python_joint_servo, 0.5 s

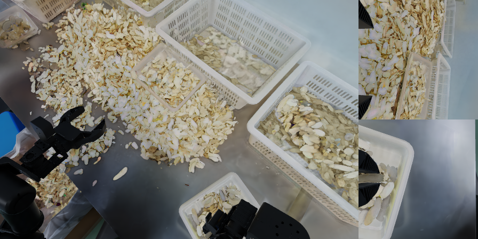R joints 41 -110 -24 -119 -3 -33 69, 261 -288 67, -27 7 -96, 34 94 -2, 14. L joints 3 7 10 -157 16 77 -3, 471 227 186, 95 -14 -29, -14 -99 2, 94. Camera 312 -155 815, 36 15 -92, 38 -93 0
right.servo_j([0.710, -1.928, -0.416, -2.077, -0.054, -0.581, 1.207])
right.gripper.move(0.014)
left.servo_j([0.047, 0.126, 0.170, -2.742, 0.272, 1.343, -0.058])
left.gripper.move(0.094)

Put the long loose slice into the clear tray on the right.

right.servo_j([0.646, -1.861, -0.333, -2.099, -0.022, -0.643, 1.215])
right.gripper.move(0.012)
